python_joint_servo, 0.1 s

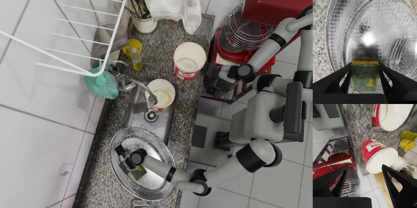R joints -127 73 -115 -148 32 67 -35, 236 -209 229, 29 -25 -92, 94 -10 32, 89. L joints -48 34 -38 -69 -10 64 -67, 539 321 47, 4 -4 -100, -62 -78 1, 64. Camera 401 246 1197, 7 -24 -97, -97 -22 -1
right.servo_j([-2.210, 1.278, -2.011, -2.586, 0.559, 1.171, -0.609])
right.gripper.move(0.089)
left.servo_j([-0.834, 0.595, -0.669, -1.203, -0.170, 1.114, -1.176])
left.gripper.move(0.064)

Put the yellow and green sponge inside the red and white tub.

right.gripper.move(0.090)
left.servo_j([-0.833, 0.599, -0.671, -1.209, -0.169, 1.120, -1.163])
left.gripper.move(0.060)
